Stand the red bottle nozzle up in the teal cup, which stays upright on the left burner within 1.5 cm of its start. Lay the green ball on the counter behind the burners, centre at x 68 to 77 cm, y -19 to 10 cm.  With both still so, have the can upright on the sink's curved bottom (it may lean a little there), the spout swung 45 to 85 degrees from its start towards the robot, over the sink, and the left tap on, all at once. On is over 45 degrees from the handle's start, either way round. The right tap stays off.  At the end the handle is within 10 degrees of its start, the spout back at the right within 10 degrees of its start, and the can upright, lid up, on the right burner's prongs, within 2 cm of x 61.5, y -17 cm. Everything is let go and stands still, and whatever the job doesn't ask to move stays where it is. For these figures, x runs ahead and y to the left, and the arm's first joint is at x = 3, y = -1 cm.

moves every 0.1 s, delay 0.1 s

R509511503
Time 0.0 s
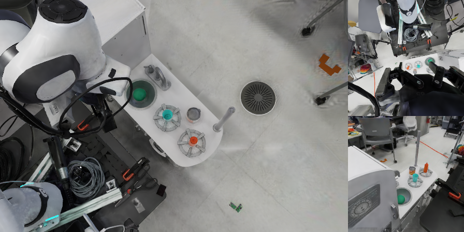C577 R452679289494597475451519585088e371601224

R519523506
R522527507
R526534505500499500500
R528538503501497500500
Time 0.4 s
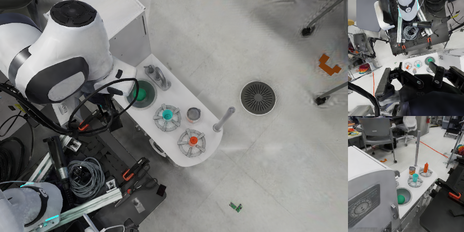C577 R456686291494597476451518585088e374601226

R528541501501495500500
R522531499501496500500
R522531499501495500500
R523533499502494499500
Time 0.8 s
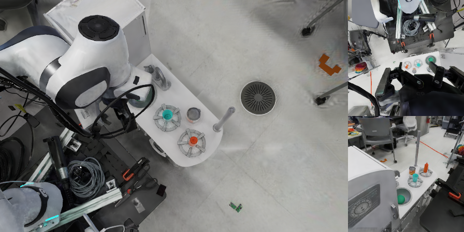C577 R462697292494597477448517584088e380600230

R525538499502493499500
R520530498501495499500
R520532498501495500495
R522534499502494500495
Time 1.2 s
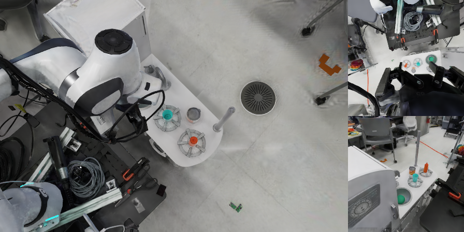C577 R468707293495598479445515582087e385600234

R525539499502493500500
R521531498501495500500
R522533498501495500500
R523534499502494499500
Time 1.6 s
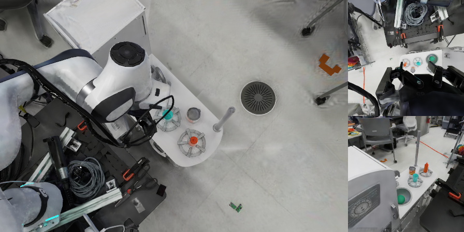C577 R473718293496598481441513580083e392601237

R526538499502493499500
R520531498501494499500
R521533498501494500500
R522534500502494500500
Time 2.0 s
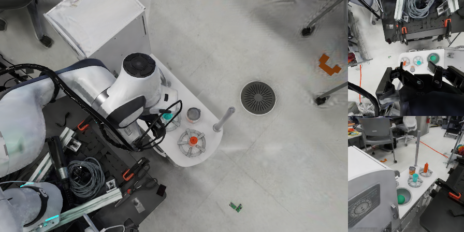C577 R479728293497598483437511577083e399603241

R526538500502493500500
R522530499501495499500
R523532500501495499495
R526534502502494499495
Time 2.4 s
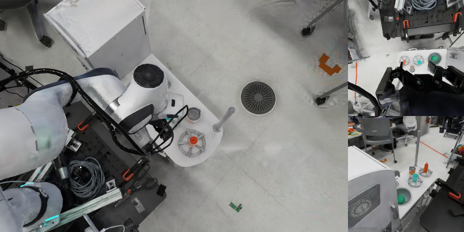C577 R484739293498599485434510575082e406605245

R529538502502493500500
R525530501501494500500
R526532501501494500500
R528534503502494500500
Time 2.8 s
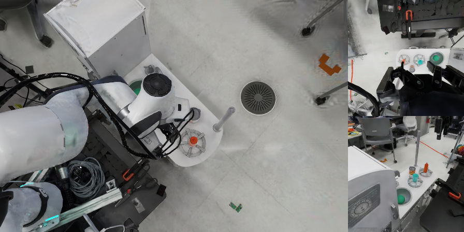C577 R489749293498599487431508572078e414609249

R530539503502493499500
R525531502501495500500
R526534502501495500500
R528535503502494500500
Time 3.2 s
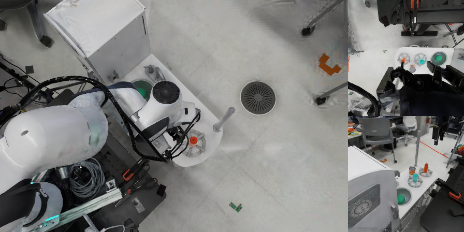C577 R494759293498599489428506569078e422614253

R531539504503493499500
R525531503502495499500
R525534503502495500500
R526536505502494500500
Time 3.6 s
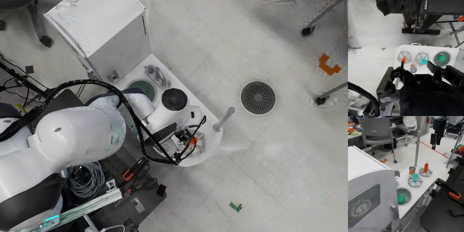C577 R500769293499600491425505566078e430621256

R530540506503493500500
R525532505502494500500
R525535505503495500500
R526537507503494499500
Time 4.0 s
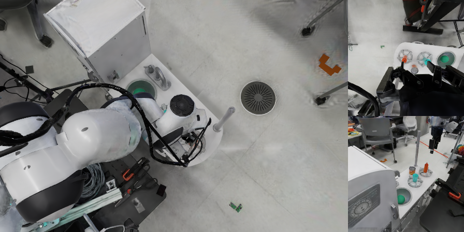C577 R505779293499600493422504562078e438628258

R529541507503493499500
R524532507503495500500
R525535506503495500500
R527537507503494500500
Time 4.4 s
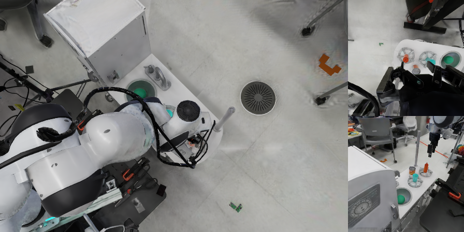C577 R510789293499600495419502559078e444637259

R528539507503493499500
R524532507503495499500
R522531506503495499500
R520527506503495499500
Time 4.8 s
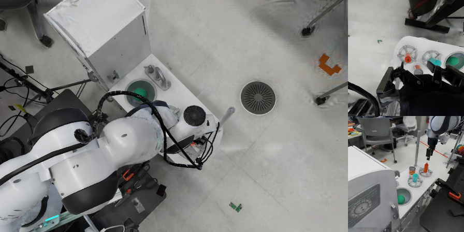C577 R515798294499600497417501555078e450645259

R519523506503495499500
R518521505502496499500
R516518505502496499500
R514515505502497499500
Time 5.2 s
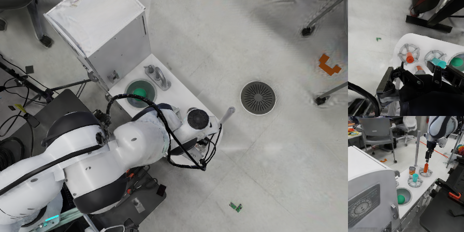C577 R518805294499600498415500553078e453651258

R513512505502497499500
R511509504502497499500
R508508502
R506508501
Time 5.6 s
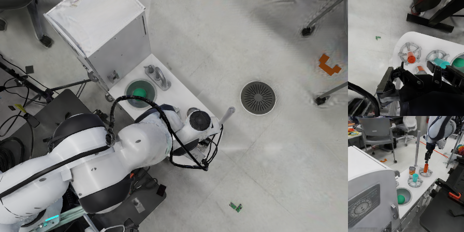C577 R519807294499600499415500552078e454655258

R504508499
R504506500
R505504501
R505502502
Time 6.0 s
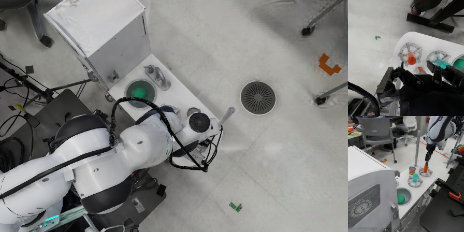C577 R519809294499600499414500552078e455656258

R506501503
R506501503
R506501503
R505501502
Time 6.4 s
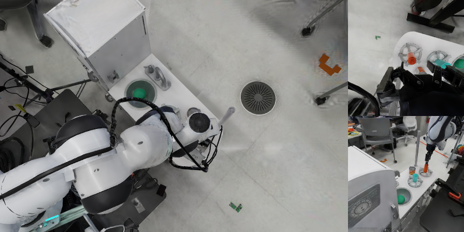C577 R520809294500600499414500551078e455656258

R503501501
R502501500
hold
hold
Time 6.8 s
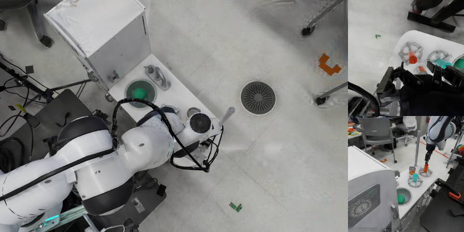C577 R521810294500600500414500550078e455657257

hold
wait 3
R504514501
R508528502
R508534502499500500494
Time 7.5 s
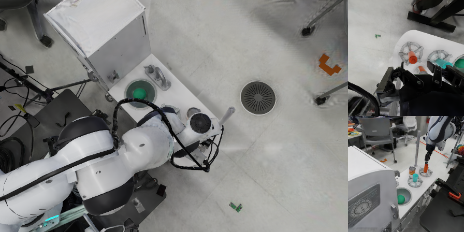C577 R521811294500600500414500550078e456659257

R506536500499500500494
R505531499499500500495
R504525499
R503513498
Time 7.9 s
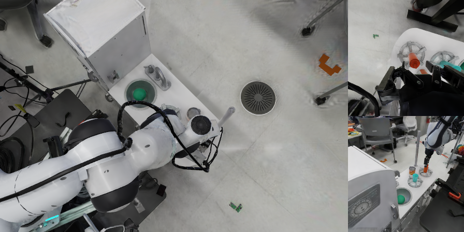C577 R521821295499600500414499551072e458666258

R501503497
R501498497
R501497497
R500497496499500499460
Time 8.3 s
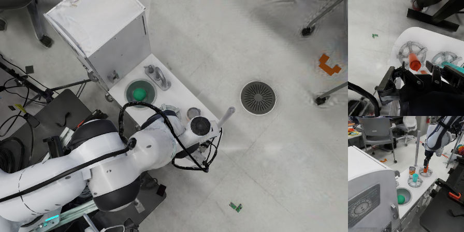C577 R521823295499600501414499551071e458669258

R499497496499500499460
R499497496499500500460
R498498495499500500460
R498498495499500500460
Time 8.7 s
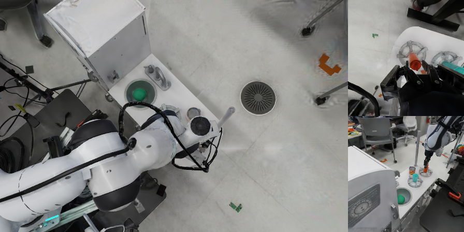C577 R521822295500600501414499551040e458669258

R498498495499500500460
R497497495499500500465
R497497495499500500465
R494489494499500500465
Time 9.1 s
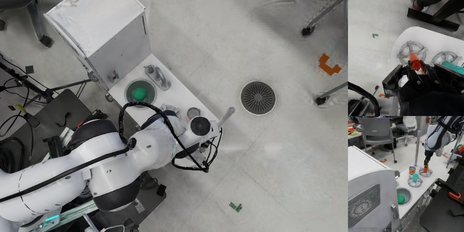C577 R521822294500600501414500551035e458668258

R490482493
R491476496
R492472498
R498473500
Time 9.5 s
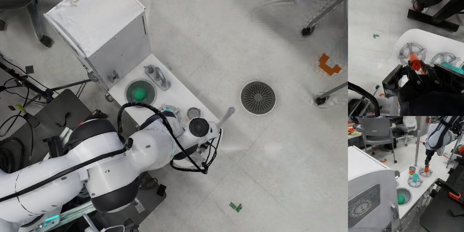C577 R520819293501600501414500551035e457665258

R502476502
R501483502
R499489502
R496494501
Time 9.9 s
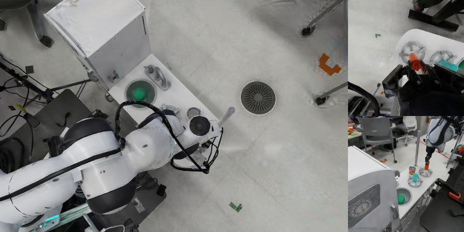C577 R522814293502600501414501550035e457661257

R495496501
R496496501
R496495501
R497495502
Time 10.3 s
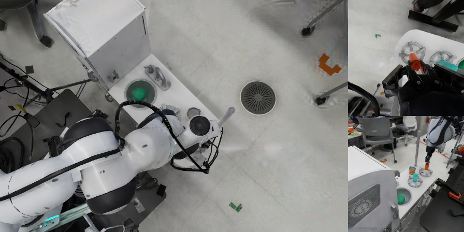C577 R521814293501600500414501550035e456660257

R498496503
R498497503
R499499502
hold
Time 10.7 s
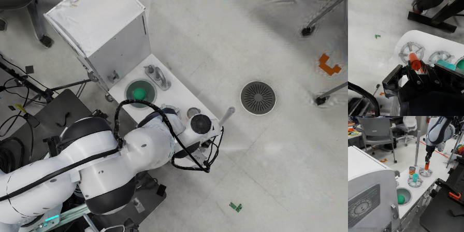C577 R521812294500600500414500550035e456659257

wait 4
R489488506
R478476512
R470469521
R467466527
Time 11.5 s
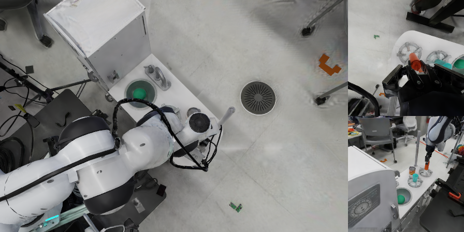C577 R517809296499600500414499551035e454656258

R468468530
R468473531
R469477532
R471481531
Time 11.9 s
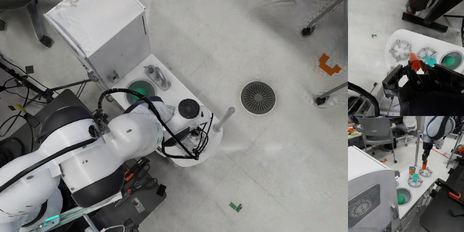C577 R507801307499600500414499550035e449648263

R473488533
R476495534
R480499533
R484505529
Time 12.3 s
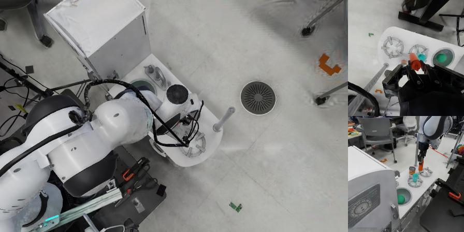C577 R499798317499600500413499550035e445645268

R489508523
R493511518
R497513515
R501512512
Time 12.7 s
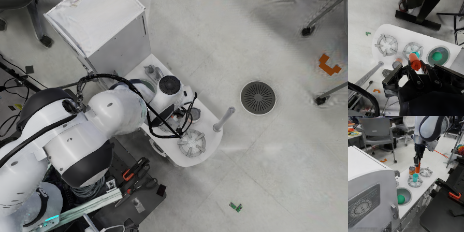C577 R494799323498600500413499550035e443645271

R502510511
R502508511
R502506512
R500506512
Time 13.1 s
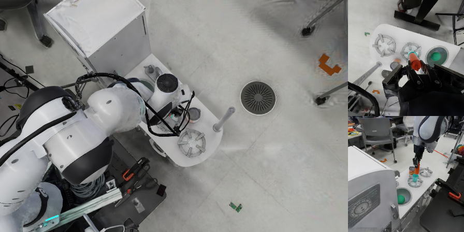C577 R492799324498600499414499550035e442645272

R500505512
R501505511
R503505508
R504505506
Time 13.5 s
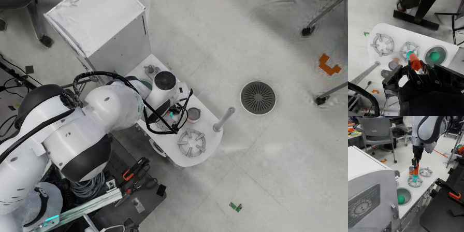C577 R491799326498600499414499550035e442645273

R506505505
R506505504
R506505504
R506505504
R505505505
R504505506
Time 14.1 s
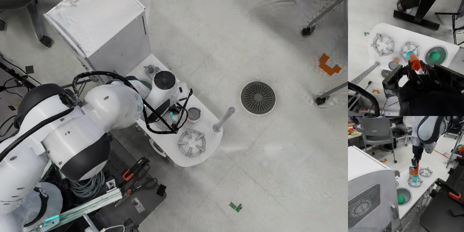C577 R491800326499600499414500550035e441646274

R503504505
R503503503
R502502501
hold
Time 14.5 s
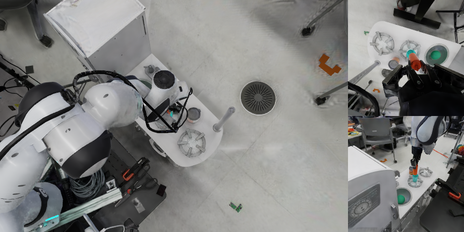C577 R492801327500600500414500551035e441647275

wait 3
R502507502
R504515505
R504521505
R503525505
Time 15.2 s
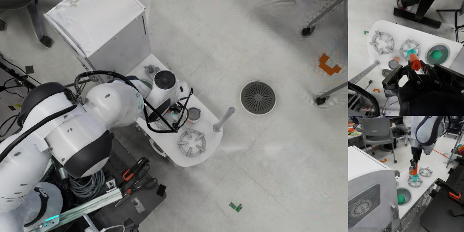C577 R493803328500600500414500551035e442649276

R502530504
R502532503
R500528499
R500531498
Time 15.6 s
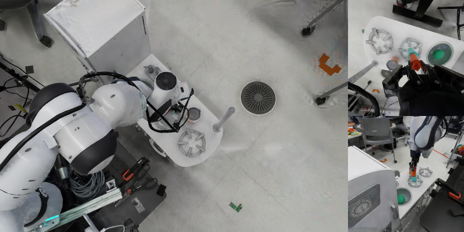C577 R493810329500600500414500551035e444655277

R502526500
R502521502
R502514502
R501512503
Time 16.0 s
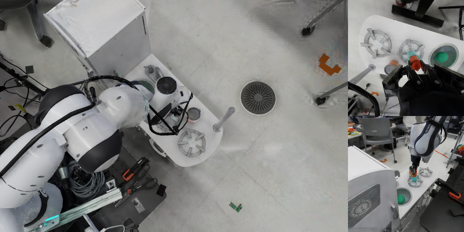C577 R493817328499600499414499551035e445660278

R501511504
R500511504
R500510504
R498505503
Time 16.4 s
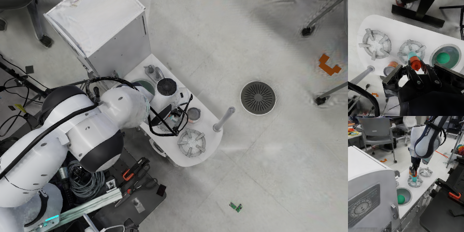C577 R493819327499600499414500551035e445662279

R497500502
R497499502500499499523
R497499502500499499523
R497499502500499499523
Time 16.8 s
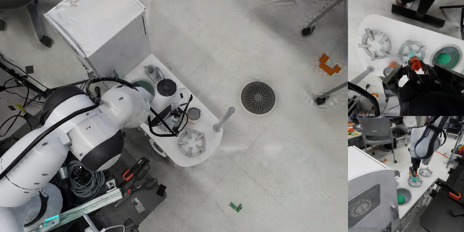C577 R493820327499600499414500551041e445663279

R497499501500499499516
R497499499500500500507
R498499497
R498500497
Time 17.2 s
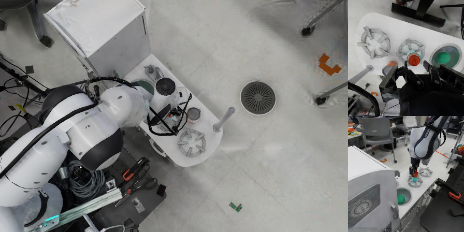C577 R492820328500600500414500551058e445663279

R498499497
R499499498
R499498499
R500498499
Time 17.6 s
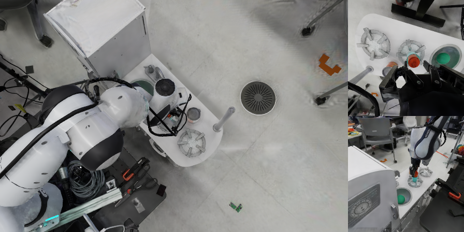C577 R492820328500600500414500551058e445663279

R500498499
R500498499
R500498499
R500498499
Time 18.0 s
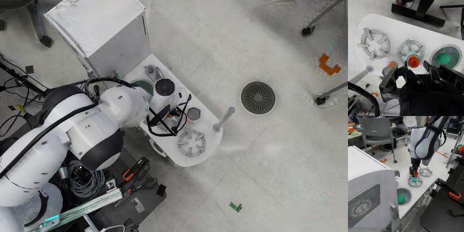C577 R492820327500600500414500551058e445663279

R500498499
R500498500
hold
hold
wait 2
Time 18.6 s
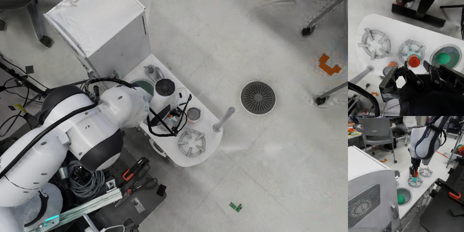C577 R492820327500600500414500551058e445661279

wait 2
R495482497
R491463493
R490450493501495500500
R489443494501491500500
R483449500502485501507
